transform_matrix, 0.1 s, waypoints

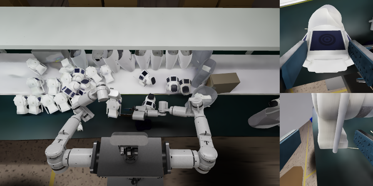R 386 91 185, 10 98 -16, 80 -17 -57, 76. L 463 169 279, 21 -8 -97, -19 -98 4, 55. Camera -108 -45 1406, 48 0 -88, 1 -100 0
right matrix: 0.590 0.801 0.100 0.386 0.071 -0.174 0.982 0.091 0.804 -0.573 -0.160 0.185; gripper: 0.076
left matrix: 0.958 -0.194 0.209 0.463 -0.182 -0.980 -0.077 0.169 0.220 0.036 -0.975 0.279; gripper: 0.055

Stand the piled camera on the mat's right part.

right matrix: 0.585 0.805 0.103 0.386 0.069 -0.175 0.982 0.091 0.808 -0.567 -0.157 0.185; gripper: 0.075
left matrix: 0.956 -0.201 0.211 0.463 -0.188 -0.979 -0.084 0.168 0.224 0.041 -0.974 0.279; gripper: 0.038
